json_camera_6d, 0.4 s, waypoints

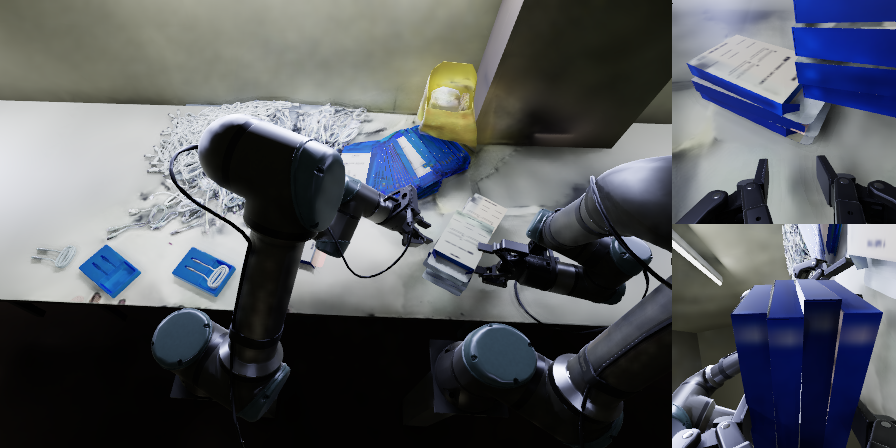R 329 80 902, -96 -23 15, -4 67 74, 78. L 254 26 1049, 79 36 49, -4 84 -54, 46. Camera 939, -1 -54 -84
{"right": {"position": [0.329, 0.080, 0.902], "rotation": [0.268, -0.706, 0.656, -0.045, 0.671, 0.740], "gripper": 0.078}, "left": {"position": [0.254, 0.026, 1.049], "rotation": [0.607, -0.407, -0.683, -0.043, 0.841, -0.540], "gripper": 0.046}}

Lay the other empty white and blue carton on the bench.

{"right": {"position": [0.329, 0.080, 0.902], "rotation": [0.268, -0.707, 0.655, -0.044, 0.670, 0.741], "gripper": 0.038}, "left": {"position": [0.278, 0.032, 1.048], "rotation": [0.606, -0.477, -0.637, 0.092, 0.837, -0.540], "gripper": 0.046}}
